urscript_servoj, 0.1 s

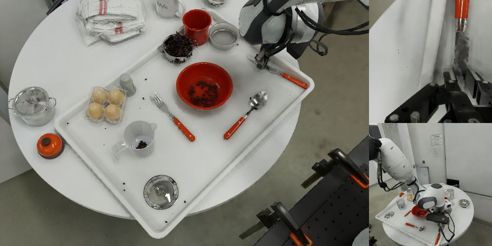R joints -17 52 -8 -106 17 158 -50, 546 -262 19, 1 0 -100, -24 97 0, 17. Camera 223 331 828, 35 -29 -89, -64 -77 0
servoj([-0.2985, 0.9143, -0.1346, -1.8515, 0.2903, 2.7575, -0.8773])
rq_move(205)

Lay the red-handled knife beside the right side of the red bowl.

servoj([-0.2807, 0.8068, -0.1567, -1.9148, 0.2794, 2.7048, -0.8689])
rq_move(255)
